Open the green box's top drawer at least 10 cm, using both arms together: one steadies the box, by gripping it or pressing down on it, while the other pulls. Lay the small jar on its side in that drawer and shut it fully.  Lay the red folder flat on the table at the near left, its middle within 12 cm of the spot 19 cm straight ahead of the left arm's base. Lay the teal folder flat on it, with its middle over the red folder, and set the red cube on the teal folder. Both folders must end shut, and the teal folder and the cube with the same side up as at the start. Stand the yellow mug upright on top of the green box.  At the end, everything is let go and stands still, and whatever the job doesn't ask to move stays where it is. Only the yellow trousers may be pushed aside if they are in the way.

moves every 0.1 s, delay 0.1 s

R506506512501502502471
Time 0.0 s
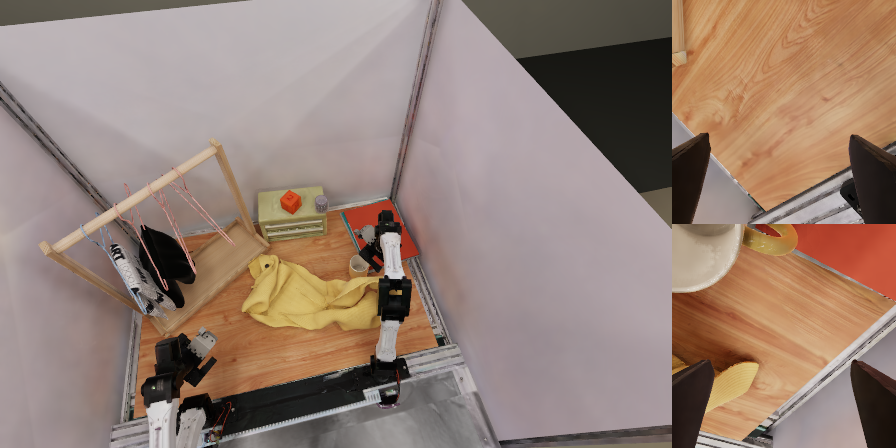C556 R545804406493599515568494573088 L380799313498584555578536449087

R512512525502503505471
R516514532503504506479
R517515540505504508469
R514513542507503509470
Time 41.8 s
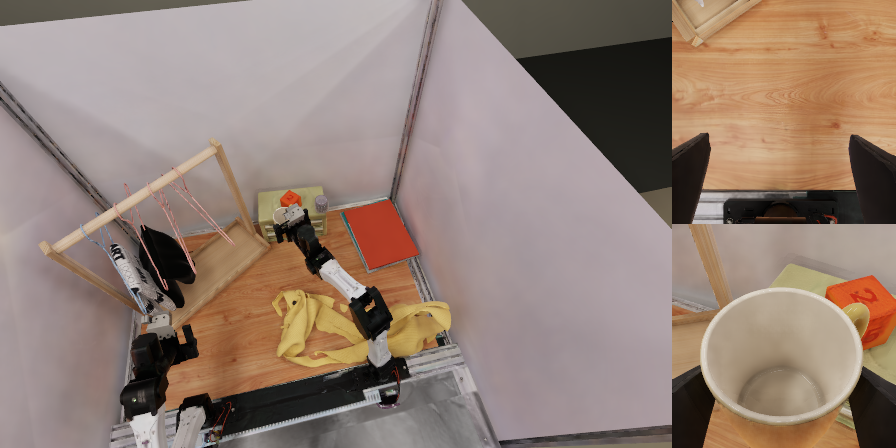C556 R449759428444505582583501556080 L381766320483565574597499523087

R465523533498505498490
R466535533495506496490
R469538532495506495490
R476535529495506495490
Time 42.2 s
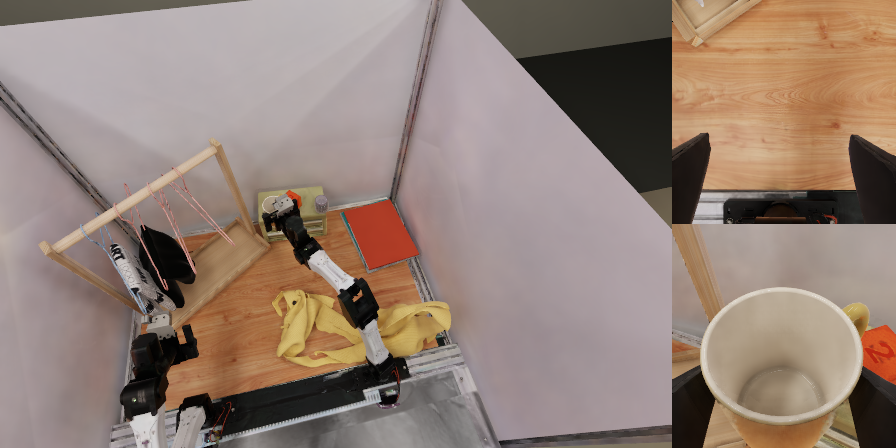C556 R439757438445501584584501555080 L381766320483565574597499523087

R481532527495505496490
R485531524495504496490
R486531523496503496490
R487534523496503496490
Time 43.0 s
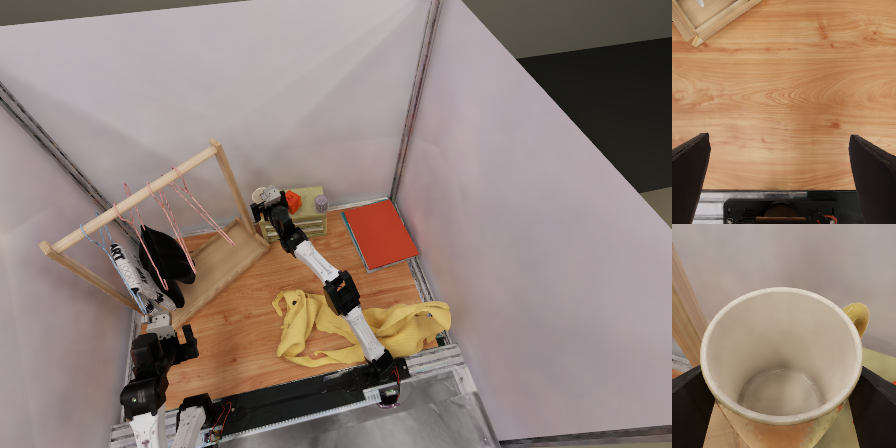C556 R427762452448500585585501552080 L381766320483565574597499523087

R497536514495502495490
R498536511495502495490
R498534511496502496490
R499532510496502496490
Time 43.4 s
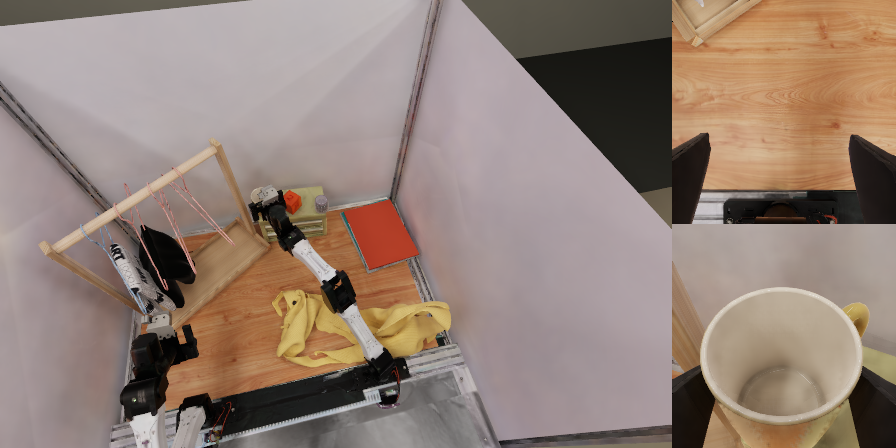C556 R425766455448501585585501552080 L381766320483565574597499523087

R500532510496502496490
R500532510496502496490
R500531510496502496490
R500532511496502496490
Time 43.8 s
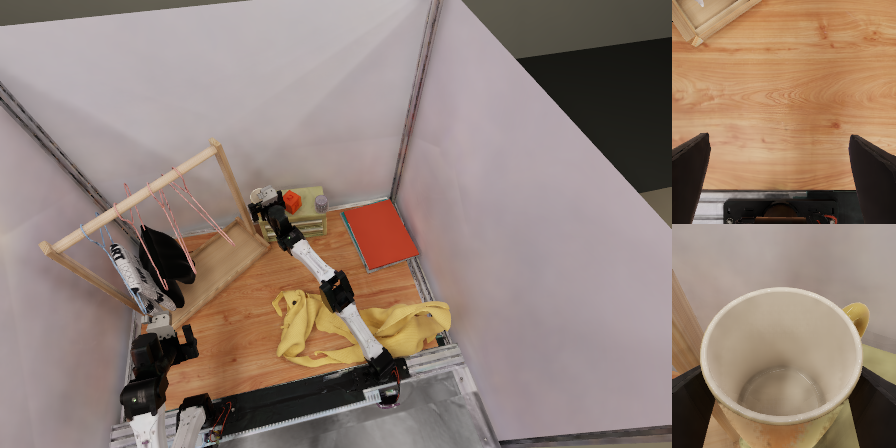C556 R424768456448502585585501552080 L381766320483565574597499523087

R501532510496502496490
R502530509496502496490
R503529507496502496490
R503526507496502496490
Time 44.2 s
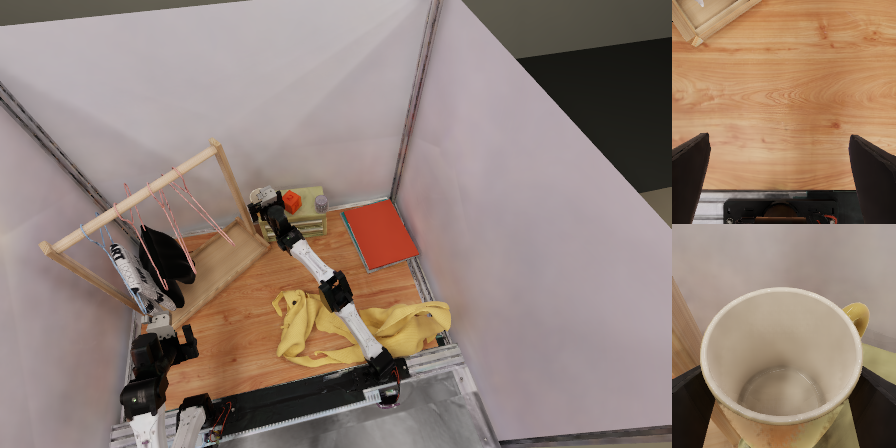C556 R423770457447502585585501552080 L381766320483565574597499523087

R503524507497502496490
R503524506497502496490
R504524506496502497490
R504520505497502497490
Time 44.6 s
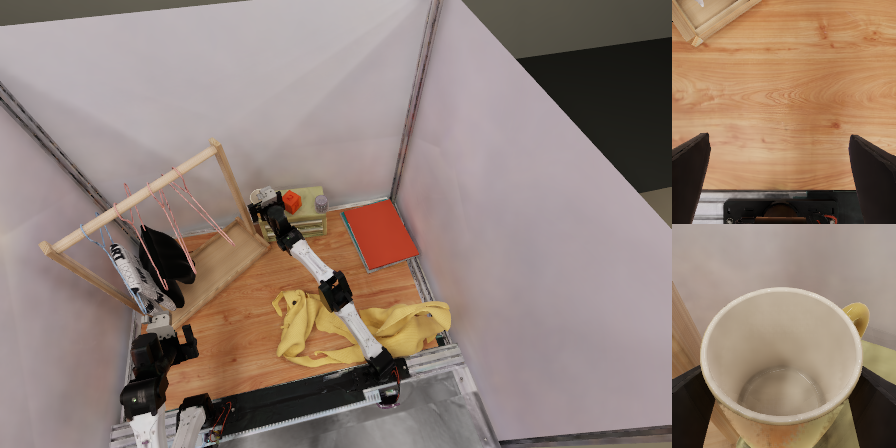C556 R423771457448503585585501552080 L381766320483565574597499523087

R503515503498501498490
R502512502498501498490
R501512501
R501512501498501498490
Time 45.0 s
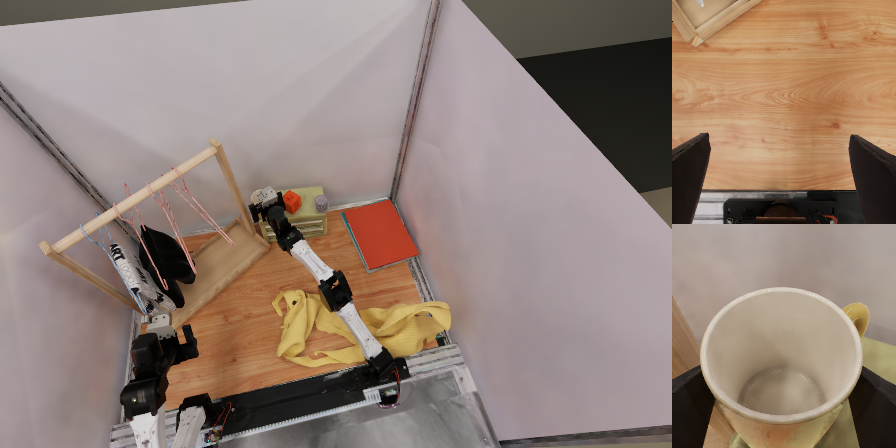C556 R424773458448504586586501552080 L381766320483565574597499523087

R501512501498501498490
R501511501498500498490
R501511500497500497490
R501511500497500497490
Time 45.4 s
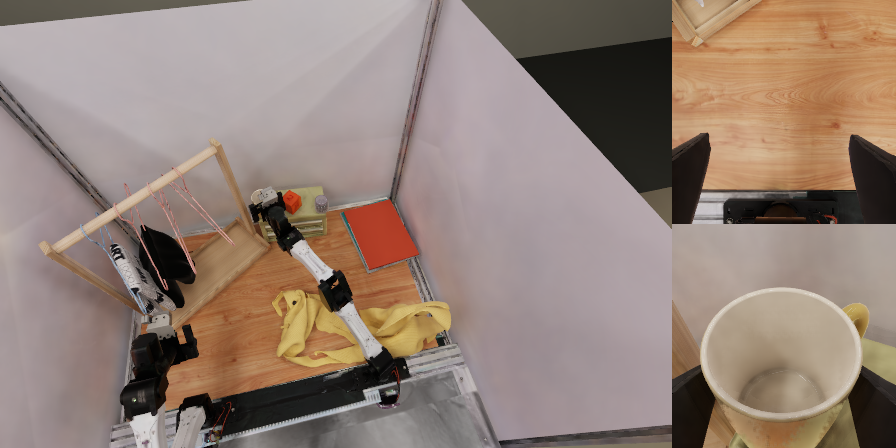C556 R424773458449503586586501551080 L381766320483565574597499523087

R501511500497500497490
R501511500497500497490
R501510500497500497490
R501511500497500497490
R501510500497500497490
R501510500497500498490
R501509500497500498490
R501509500497500498490
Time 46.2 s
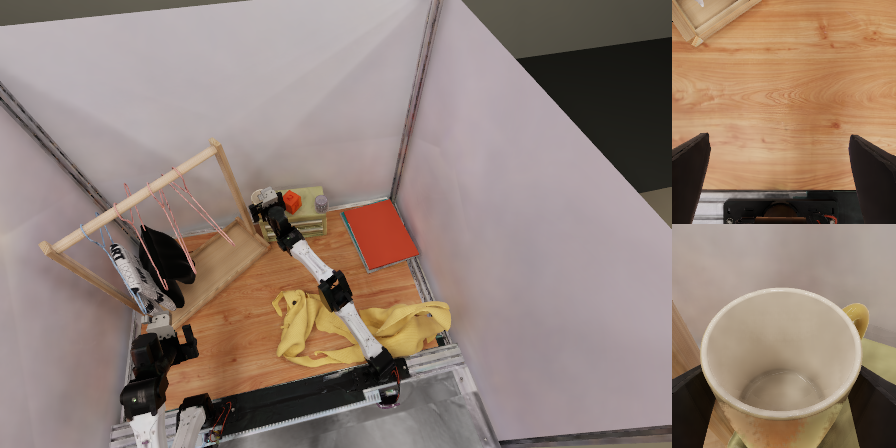C556 R424773458449503586586500551080 L381766320483565574597499523087

R501509500497500498490
R500508500497500499490
R500508500
R500508500
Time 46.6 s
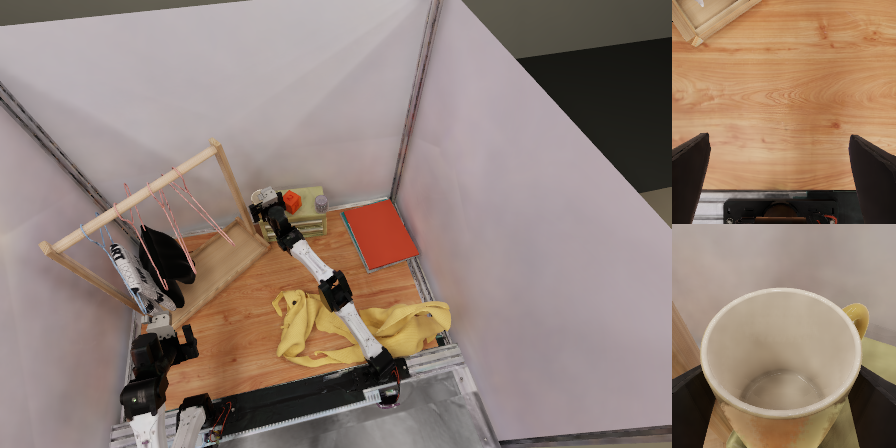C556 R424773458449504586586500551080 L381766320483565574597499523087

R500508500
R500507500
R499508500
R500507500
R500507500
R500507500
R499507500
R500507500
R500507500
R500507500499500499514
R500507500498500499509
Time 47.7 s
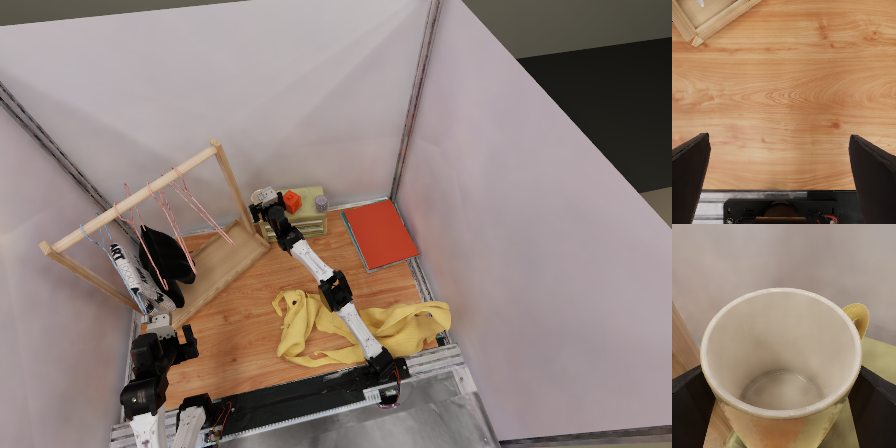C556 R424773458449504586586500551080 L381766320483565574597499523087

R499506500498500499509
R498486500504500502500
R495461500510499506500
R495454499512499508500
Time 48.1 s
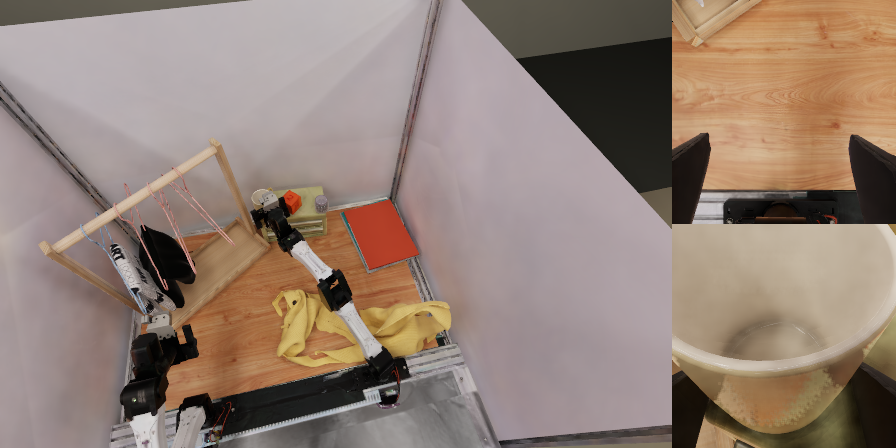C556 R425787458450518585586499551087 L381766320483565574597499523087

R495454500512499508500
R501456491511499507500
R508459482509500506500
R515464473507500505500
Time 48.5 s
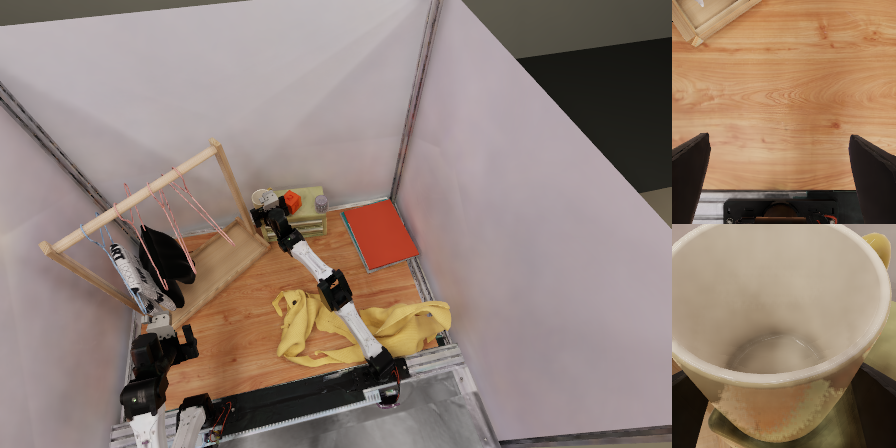C556 R426785458450515585586500551087 L381766320483565574597499523087

R516457470509500506500
R516455466510499506500
R516460461509499506500
R510468466507499505500
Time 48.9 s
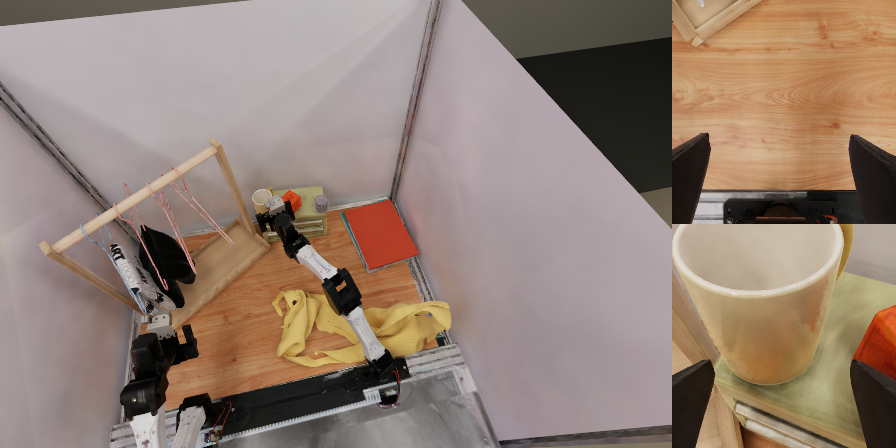C556 R433781450451513586587500549087 L381766320483565574597499523087

R511471465506498504500
R514473464506498503500
R518481462504499501500
R525481465503499498500
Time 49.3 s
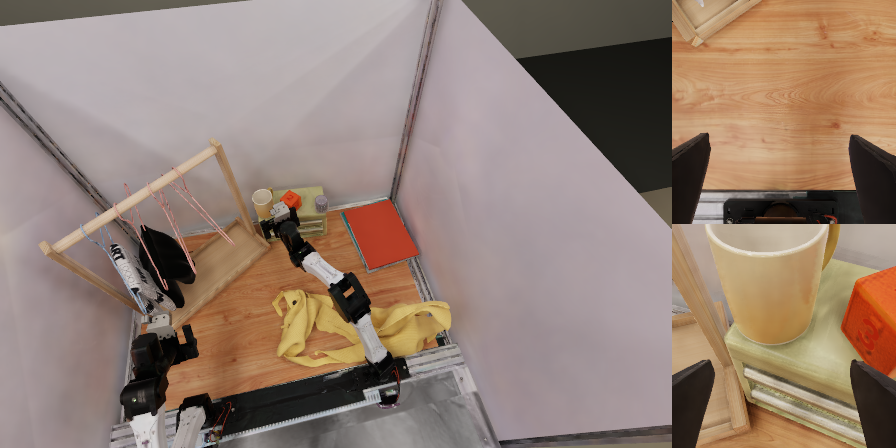C556 R439777440451512586587500550087 L381766320483565574597499523087

R529481470503499495500
R527487475502499493500
R533495482500499489500
R537506487497499484500
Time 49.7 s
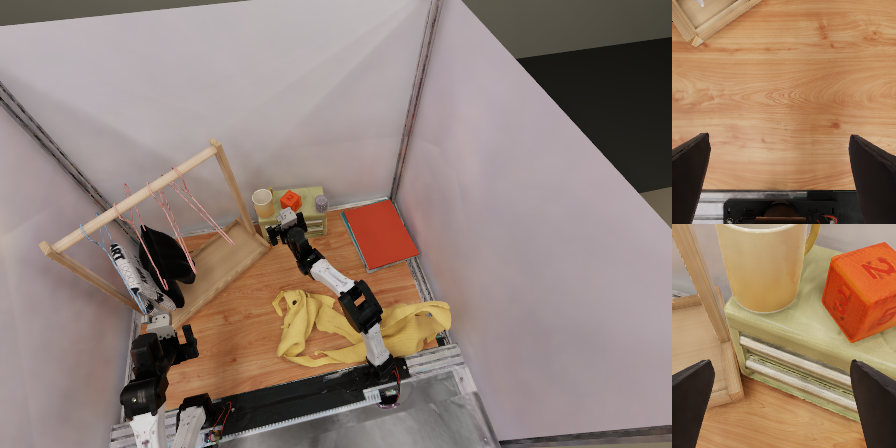C556 R446772431451512586587496550087 L381766320483565574597499523087

R540515490495499482500
R544518491494498479500
R544519488493497478500
R539519486493496479500
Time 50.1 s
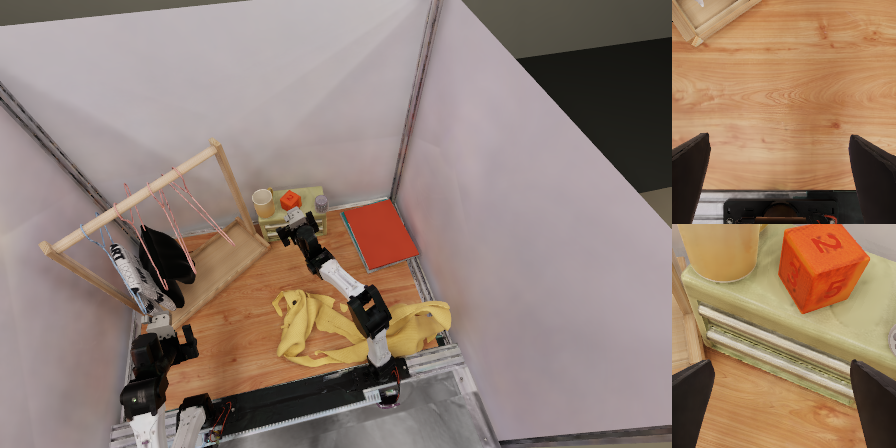C556 R461773430457523587586484547087 L381766320483565574597499523087

R541520485492496479500
R542521485492496478500
R540521486492496479500
R542522485491496478500
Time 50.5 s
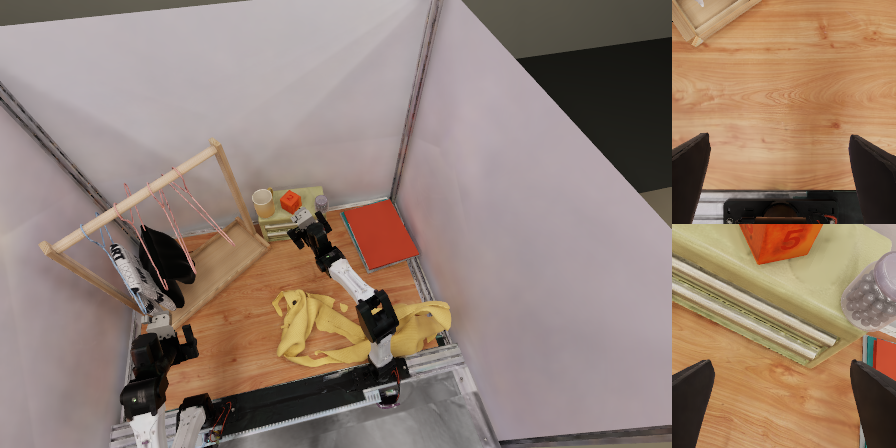C556 R472774429461533586583472548087 L381766320483565574597499523087

R543522485491496478500
R540522485491496479500
R541522485491495480500
R542523485490493480500
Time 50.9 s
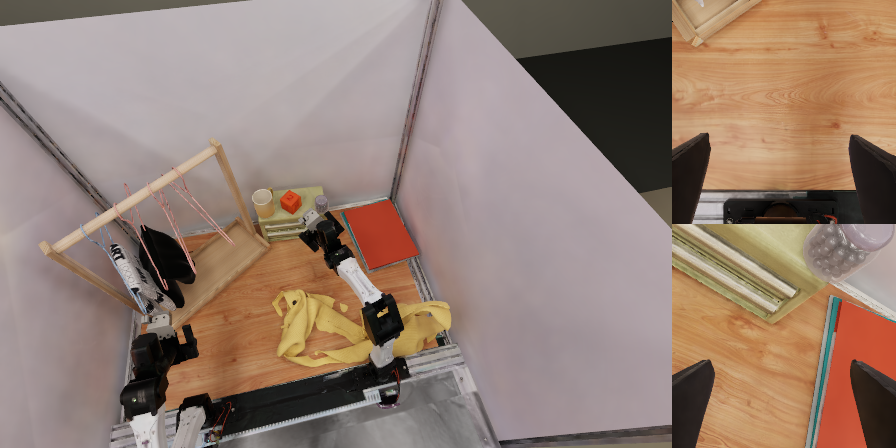C556 R485777427469545584577460550087 L381766320483565574597499523087

R538523485490492481500
R539524485489490482500
R537526485489488482500
R531523486489488485500
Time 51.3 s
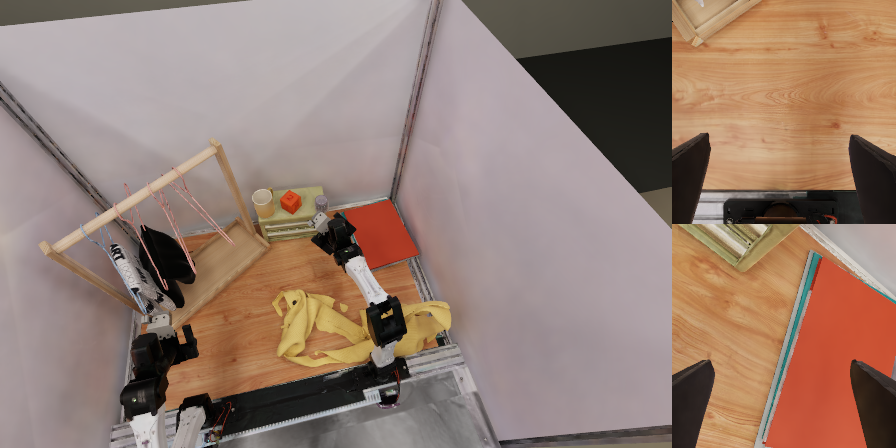C556 R498782426476556579568452555087 L381766320483565574597499523087

R533524486489486485500
R533525486487484485500
R527522487488484487500
R530522488488484487500
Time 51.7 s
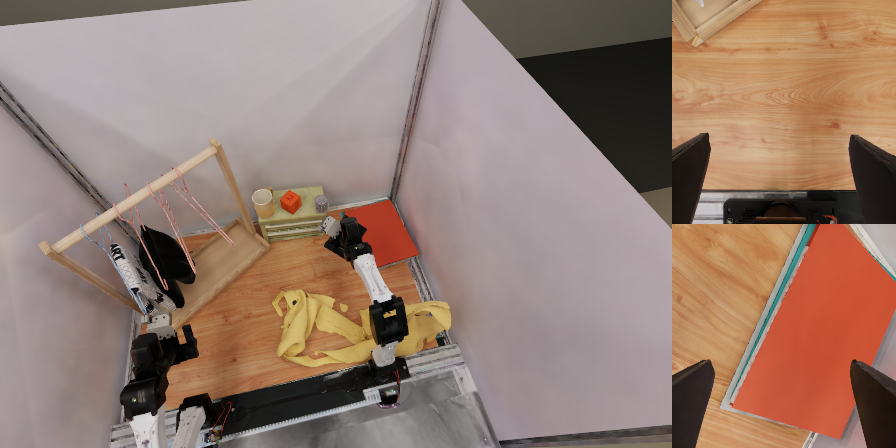C556 R511787424479567571556449565087 L381766320483565574597499523087

R529523490487482486500
R524523491488483488500
R527528491486483487500
R529532489485483487500
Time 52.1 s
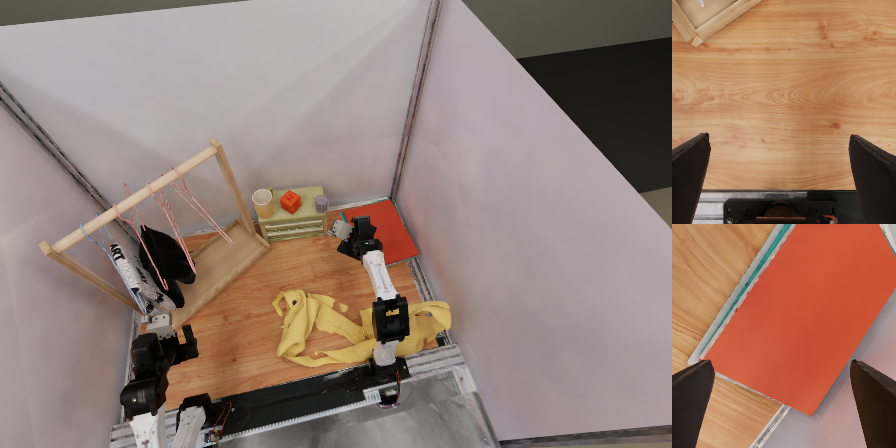C556 R522790423481575564542448574087 L381766320483565574597499523087

R525529490486484489500
R528529490485484488500
R529529490485483488500
R525527490486484489500
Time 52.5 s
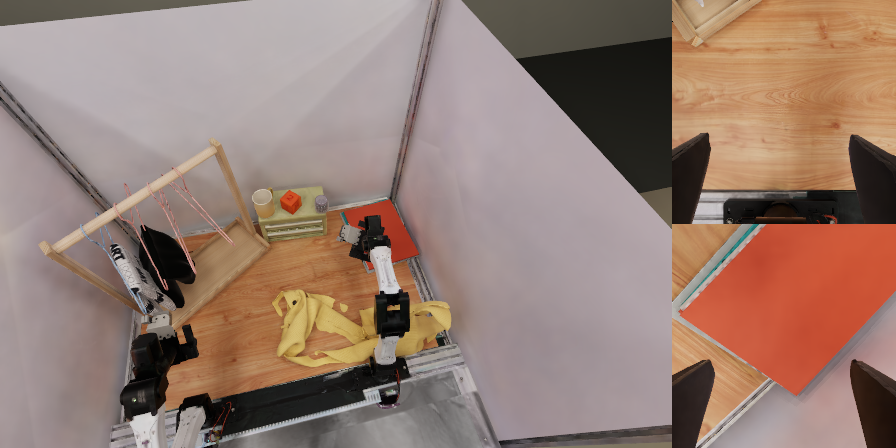C556 R533796422486583554527451583087 L381766320483565574597499523087

R528530489485484489500
R530531488484483488500
R527528490485485490500
R530532489485485490500
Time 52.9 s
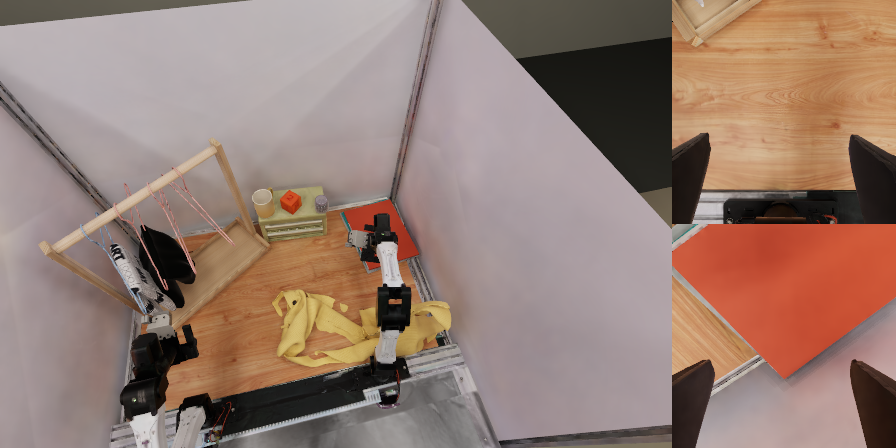C556 R545802422492590543509458590087 L381766320483565574597499523087

R531535489484484490500
R530536489484484491500
R530539490483484492500
R526539489484485494500
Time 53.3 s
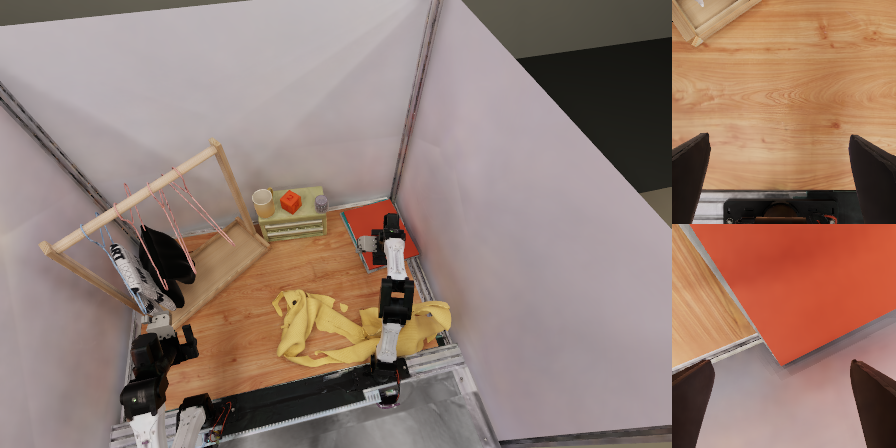C556 R554808421496594534497466594087 L381766320483565574597499523087

R522537489485486495500
R517533489486487497500
R510524490489490498500
R504523490491493500500
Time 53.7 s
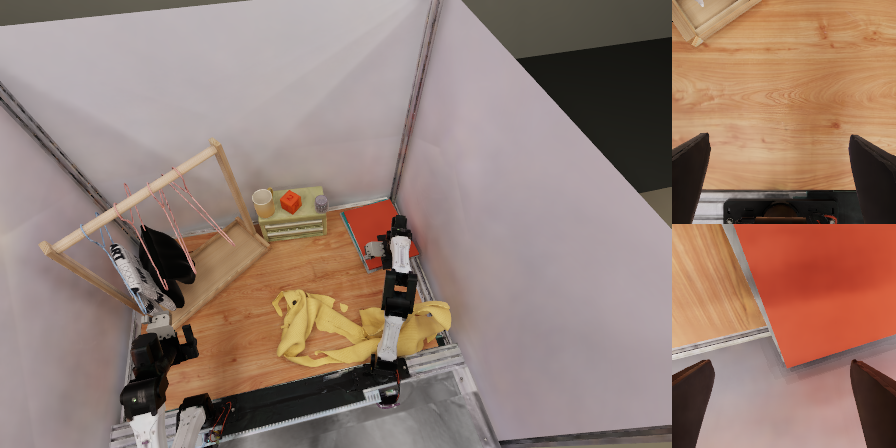C556 R562816421499597525486476596087 L381766320483565574597499523087

R500523489492495501500
R498525489492496501500
R499528489492497501500
R499529488492497501500
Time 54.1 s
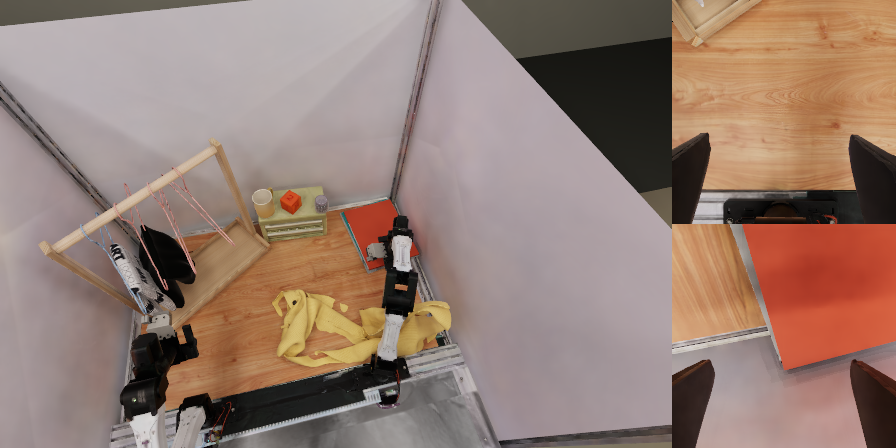C556 R564818422500597523481477596087 L381766320483565574597499523087

R499529487492497502500
R499530486492498502500
R499530487492498502500
R498527487492498502500
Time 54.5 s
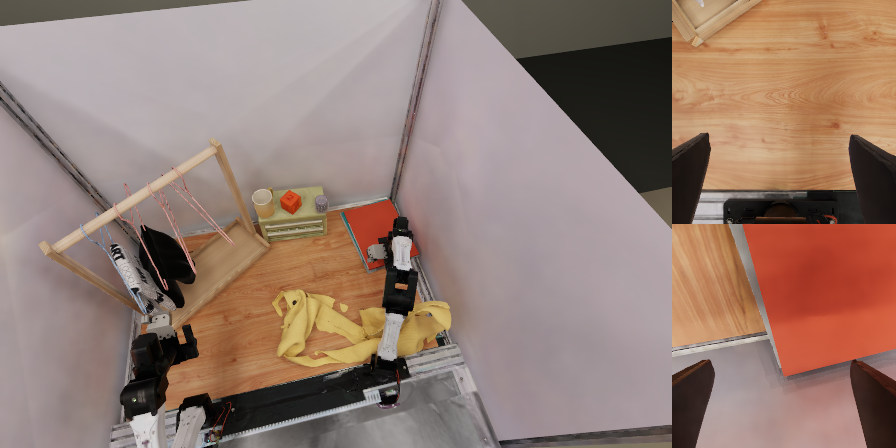C556 R564820422500597523480478595087 L381766320483565574597499523087

R497525487492498502500
R497522486492499502500
R497522485492499503500
R497522485492499503500
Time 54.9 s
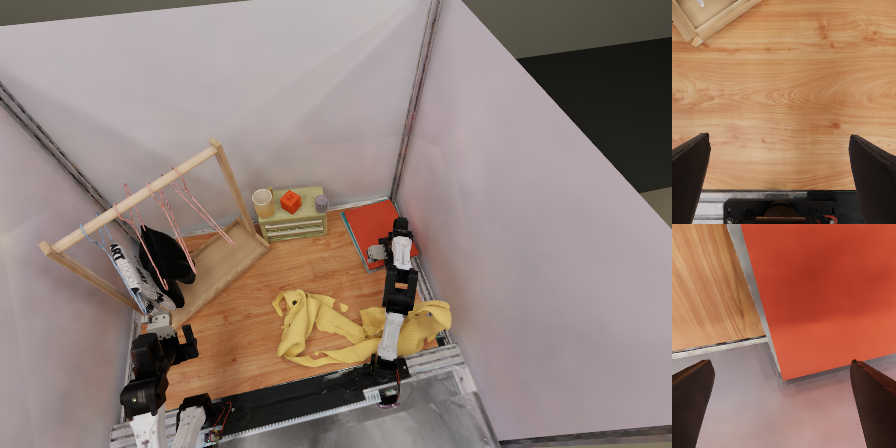C556 R565822422500597523479478595087 L381766320483565574597499523087

R497522485492499503500
R496519486493499503500
R496513490495499502500
R496505494497499502500
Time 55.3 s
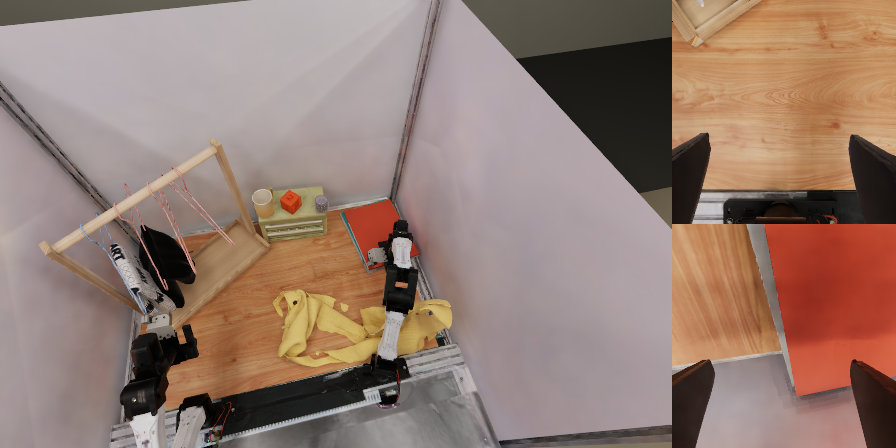C556 R565826420500598518479483596087 L381766320483565574597499523087

R497500498
R497499498
R498499499
R499498501
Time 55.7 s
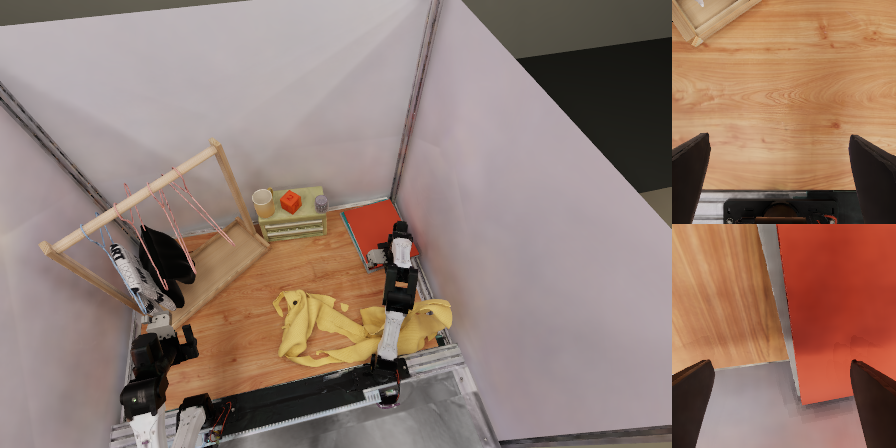C556 R564827419498599516479484596087 L381766320483565574597499523087

R500498501
R500498502
R500498502
R500498503
R500498503
R501498503
R500498502
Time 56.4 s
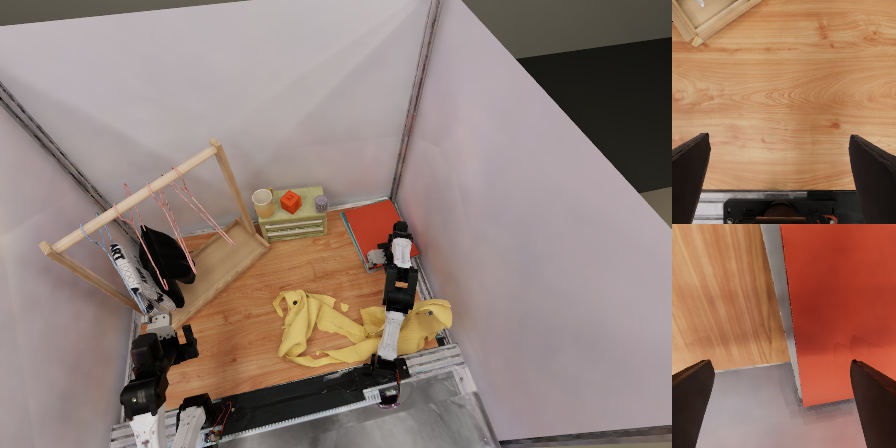C556 R564827418498599516479484596087 L381766320483565574597499523087

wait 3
R501504500
R501509501
R500514500
R500518500
R500519500
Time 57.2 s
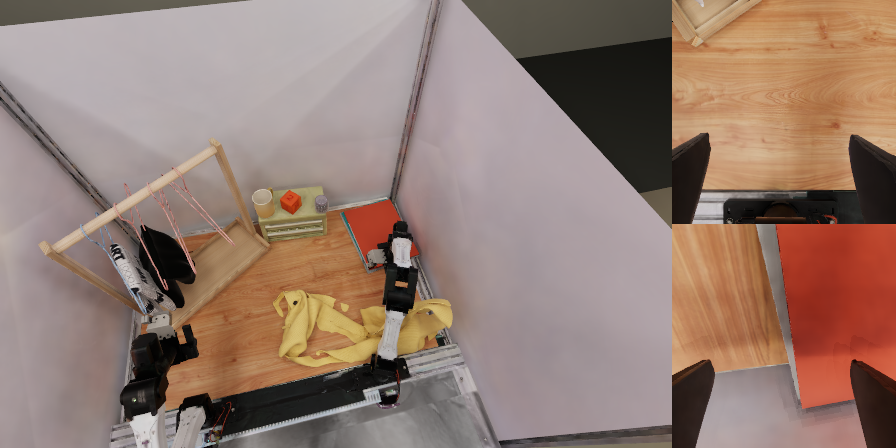C556 R564828419498599516479484596087 L381766320483565574597499523087

R500519499
R500518499
R500517498
R500514497501500500493
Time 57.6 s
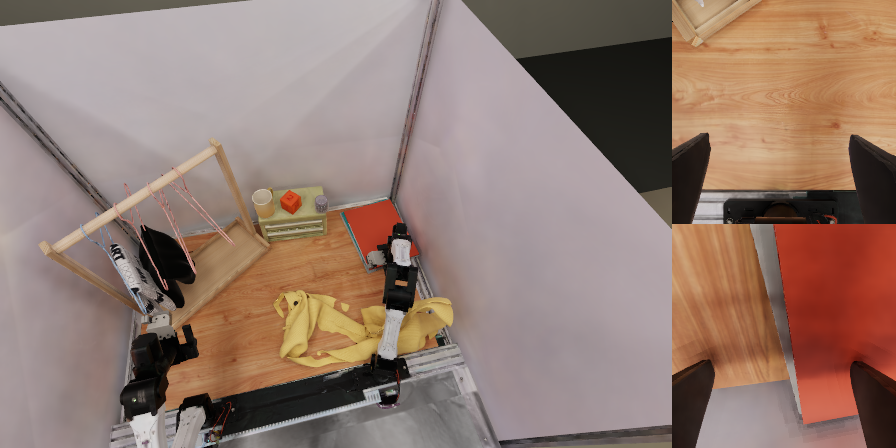C556 R564832420498599516479484596087 L381766320483565574597499523087

R500513494501500500493
R500512490501500501488
R500512486500500501493
R499512486501500502489
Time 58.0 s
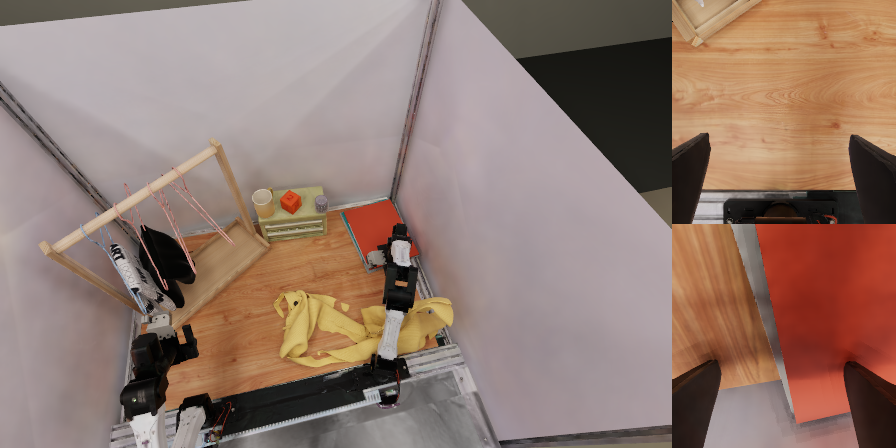C556 R564832421498598521478480595077 L381766320483565574597499523087

R499512485501500502493
R499512485501501503489
R499512485501501503493
R499511485502501504489
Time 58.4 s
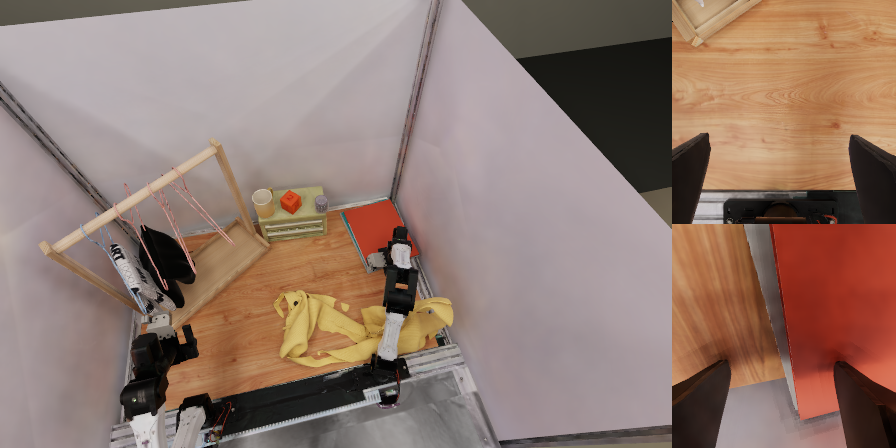C556 R565832420499597525478476595065 L381766320483565574597499523087

R499511485502500504493
R499511485503500504489
R498511486504500504493
R499511485505500504489
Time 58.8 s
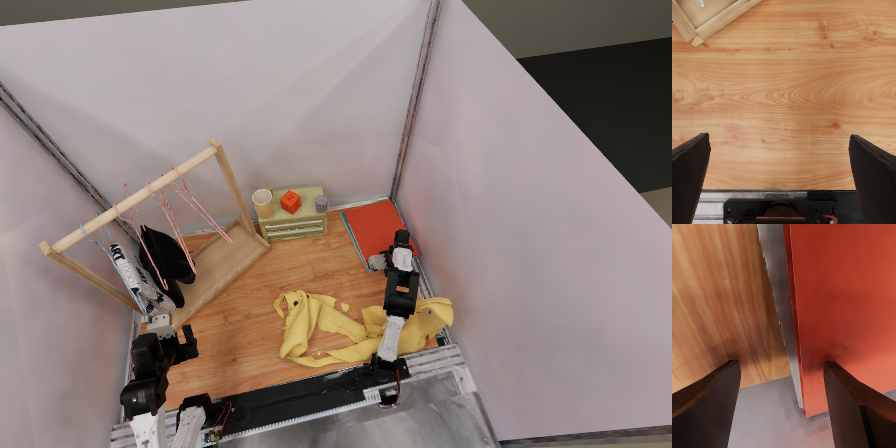C556 R565832418497595531479469593050 L381766320483565574597499523087

R498511486505500504493
R498511487503500504495
R498511489501500503500
R497512489
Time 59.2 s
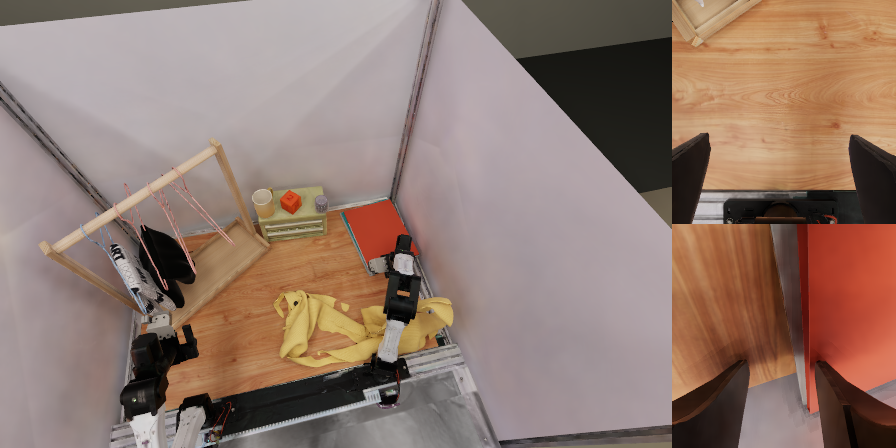C556 R565832418495593537479463591043 L381766320483565574597499523087

R497512489498500502500
R498512489498500502500
R497512489497500502500
R497512489497500502500
R497512489497500502500
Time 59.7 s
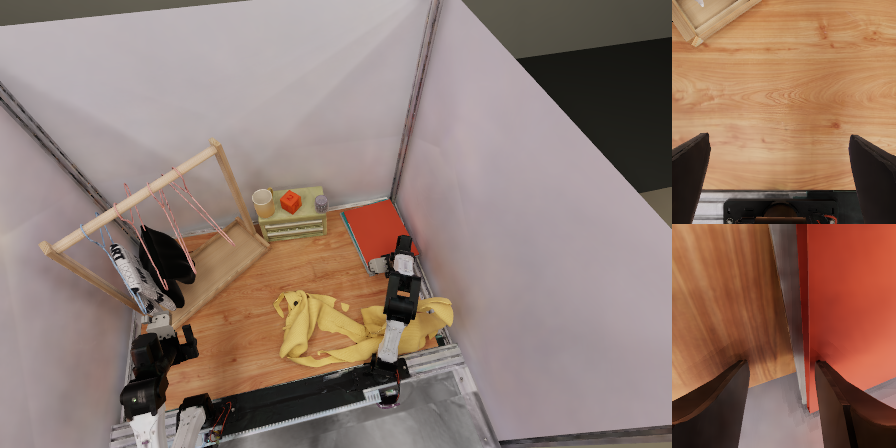C556 R565832418495593537479462590043 L381766320483565574597499523087

R498512489497500502500
R497512489497500502500
R497512489497500502500
R497512489497500502500
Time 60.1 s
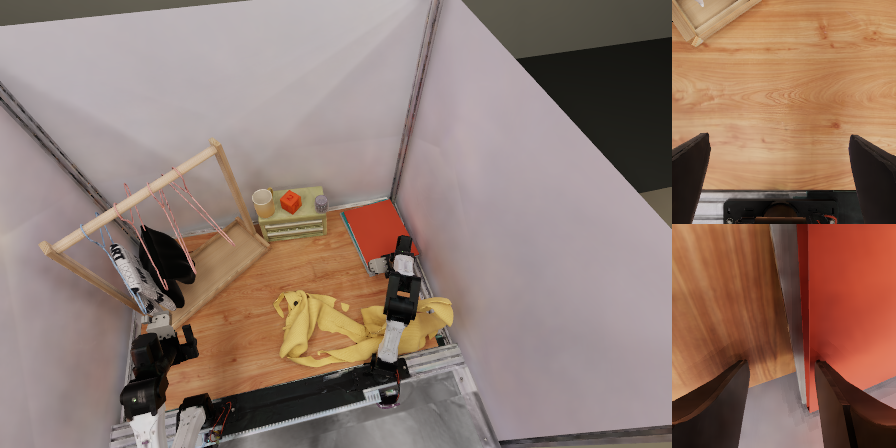C556 R565832418495592538479462590043 L381766320483565574597499523087

R498512489496500502500
R498512489496500502500
R499502492497500502500
R500492494497500502500
R509489500501500503500
R518485507507500504500
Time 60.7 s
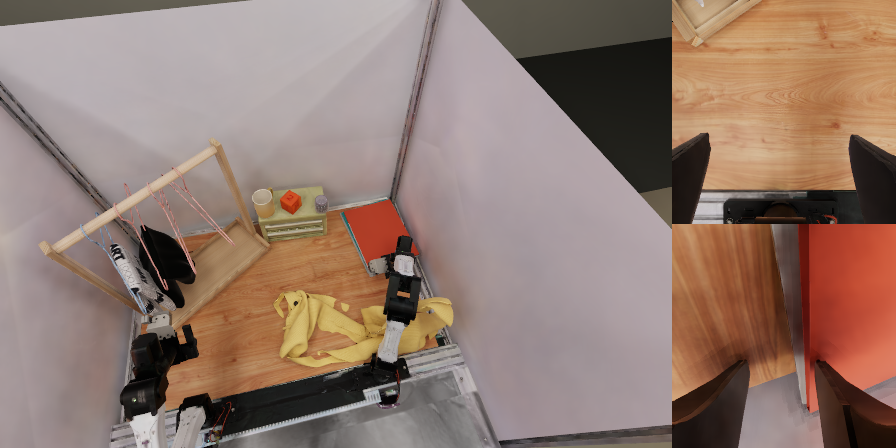C556 R565832417494593537479462590043 L381766320483565574597499523087

R524485515512501504500
R524484520515500503500
R519485524516499502500
R513487523515498501500
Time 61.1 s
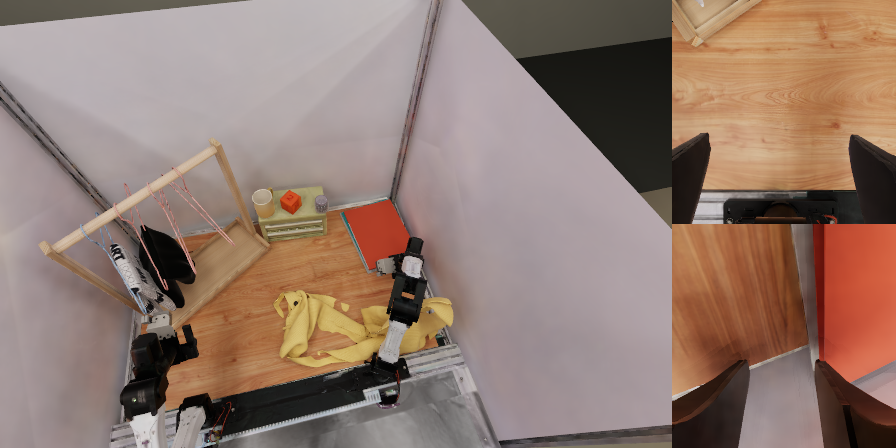C556 R573830417492590542484457589043 L381766320483565574597499523087

R508491521512498501500
R506494519510498501500
R505496517509498501500
R505496515508499500500
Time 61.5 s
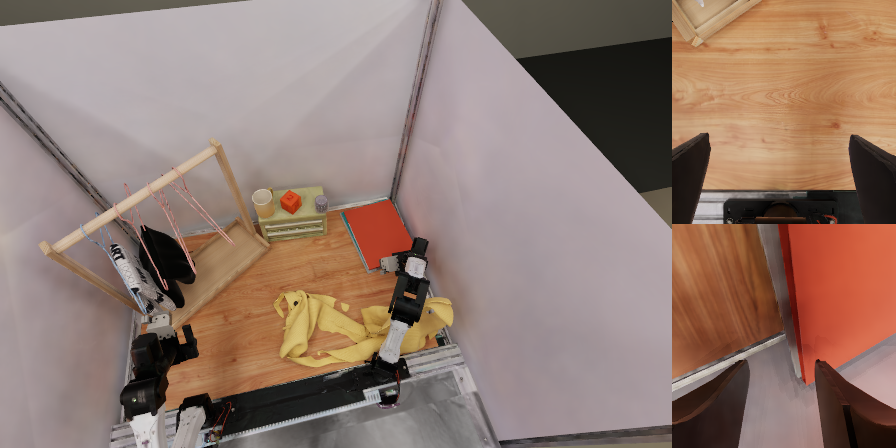C556 R575830421489586549485450585043 L381766320483565574597499523087

R503495516507499499500
R501495516506498499500
R500497516505498499500
R501495515505498499500
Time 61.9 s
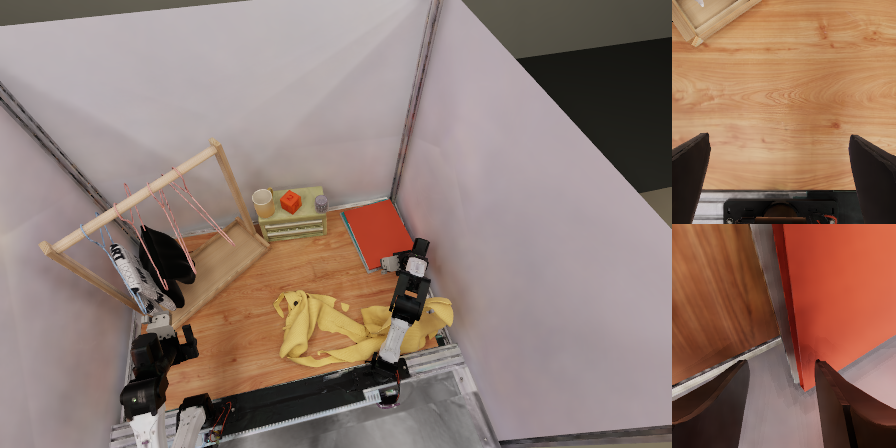C556 R576832422488585551485448584043 L381766320483565574597499523087

R502490515506499498500
R502488513506499498500
R502488513506499498500
R502488512505499498500
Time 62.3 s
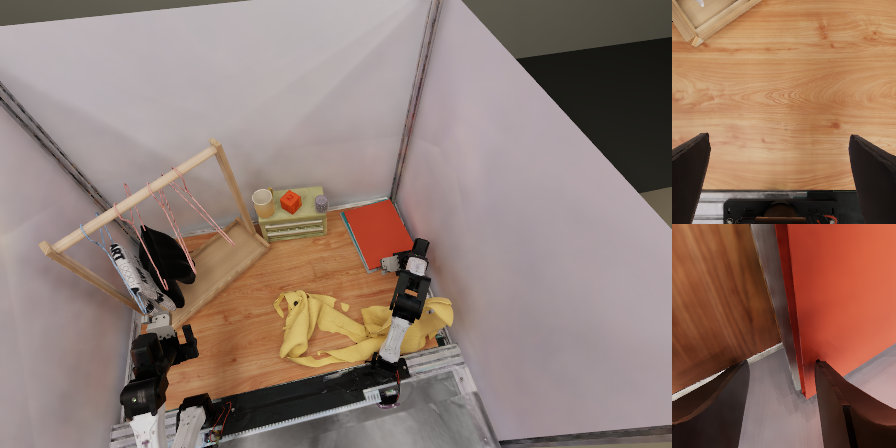C556 R576833423488585551484448584043 L381766320483565574597499523087

R502488512505499498500
R501489511505499499500
R500492508504499499500
R499495505
